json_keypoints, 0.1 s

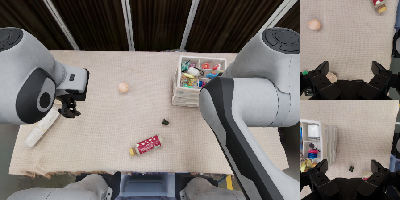R 339 -249 313, 2 -3 -100, -100 -1 -2, 85. L 332 246 309, 1 0 -100, -100 -1 -1, 85. Camera 131 -19 860, 36 1 -93, 2 -100 -1
{"right": {"points": [336.1, -245.9, 433.3, 391.6, -248.7, 314.7, 286.6, -250.0, 312.1]}, "left": {"points": [330.3, 246.3, 428.7, 279.6, 245.7, 308.0, 384.5, 246.7, 309.5]}}

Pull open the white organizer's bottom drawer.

{"right": {"points": [334.8, -246.9, 422.9, 370.6, -249.3, 303.9, 305.8, -254.3, 302.2]}}
